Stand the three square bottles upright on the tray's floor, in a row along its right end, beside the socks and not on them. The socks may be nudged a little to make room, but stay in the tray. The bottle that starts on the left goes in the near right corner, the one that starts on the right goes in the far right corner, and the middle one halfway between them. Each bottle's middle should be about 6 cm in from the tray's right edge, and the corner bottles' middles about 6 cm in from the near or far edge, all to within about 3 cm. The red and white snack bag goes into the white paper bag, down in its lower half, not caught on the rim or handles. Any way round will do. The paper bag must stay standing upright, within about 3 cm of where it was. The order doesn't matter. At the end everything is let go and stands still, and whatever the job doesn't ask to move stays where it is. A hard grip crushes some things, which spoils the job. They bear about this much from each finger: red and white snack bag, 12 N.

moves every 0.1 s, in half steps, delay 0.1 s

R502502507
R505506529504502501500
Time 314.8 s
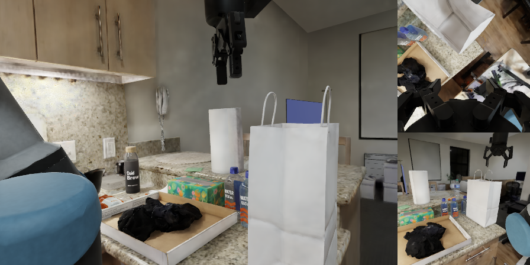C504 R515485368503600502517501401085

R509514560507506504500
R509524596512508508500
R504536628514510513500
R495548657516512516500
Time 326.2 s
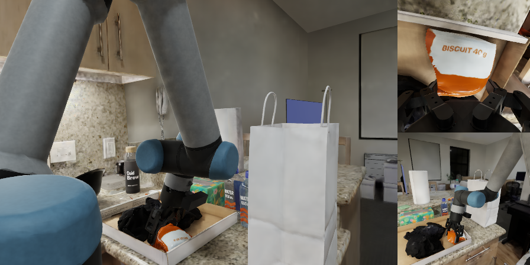C504 R470586416471595506451490413084

R506494502481500457500
R508492503480500459500
R506492502480500459500
R506494502480500459500
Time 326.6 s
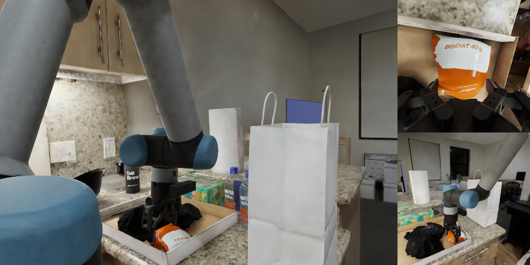C504 R472585416500600492448493415084

R504496501481500457500
R504496501481498457500
R504494499480498459500
R504494499480498459500
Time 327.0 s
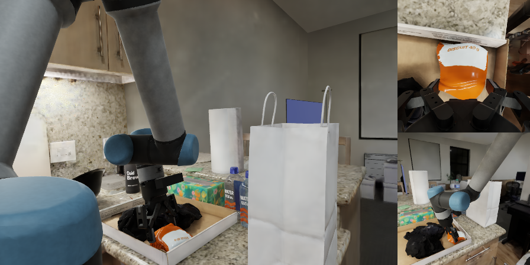C504 R473585415526594479447496415084

R504496499480500459500
R502496501480500459500
R504494501480500459500
R502494501480498459500
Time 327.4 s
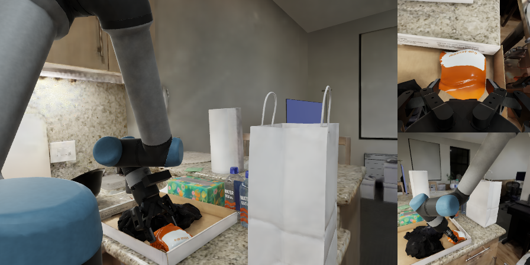C504 R474584415546583469446498416084

R501496503488498473500
R499498504496500488500
R499500504
hold
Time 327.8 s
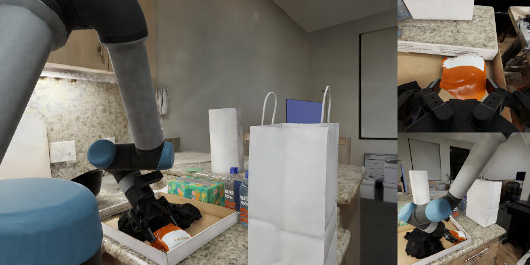C504 R474583415557573463446500416084

hold
hold
hold
R499500502500498500490
R499500502500498500490
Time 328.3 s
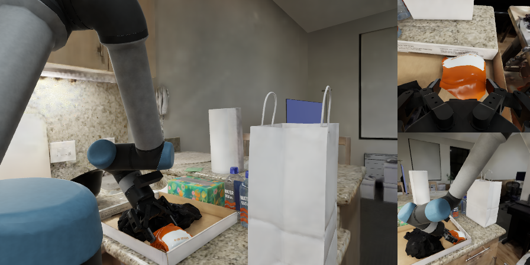C504 R474583415558573463446500416083

R500500500500500500492
hold
hold
hold
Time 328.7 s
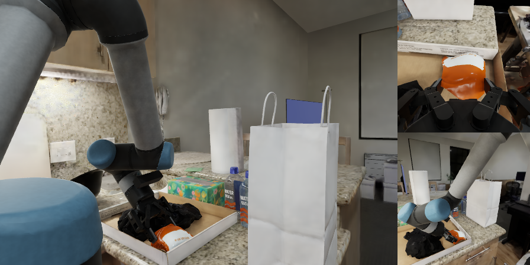C504 R474583415558573464446500416075

hold
R502494505499500504500
R512474519498504512500
R531442540495506526500
R549402559498510537500
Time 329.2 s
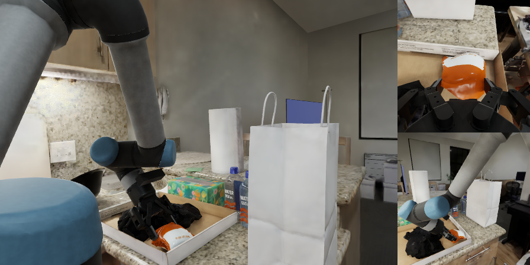C504 R476580418552576461445495417075

R566362567500510549500
R579322565508512556500
R591284555515510562500
R595250537525506564500
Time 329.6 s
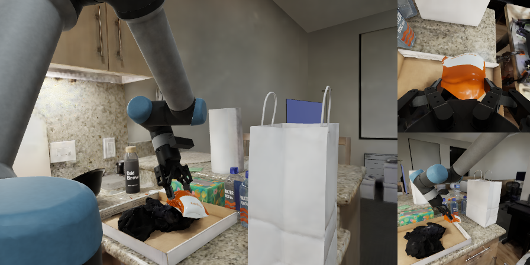C504 R487556428525588460444479420075

R591224512532502560500
R579210487541500554500
R560210466546500545500
R540224450551498537500
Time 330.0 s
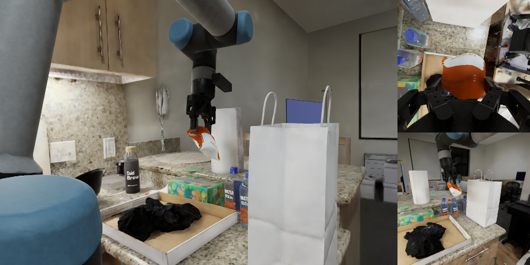C504 R504500429485597482452477415075

R520252441548498527500
R505290442542498519500
R495340452534498512500
R492400468521498505500
